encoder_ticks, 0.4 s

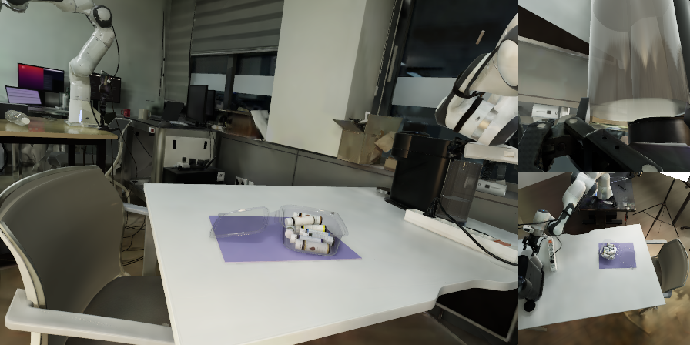R joints -21 70 -27 -53 52 165 -28, 753 -579 230, 60 -46 -66, 61 79 0, 88. Camera -5 384 302, 94 -29 -20, -26 -96 13
1805,2846,1738,1447,2643,3923,1726,88

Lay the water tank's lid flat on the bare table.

1799,2864,1738,1475,2641,3922,1729,88
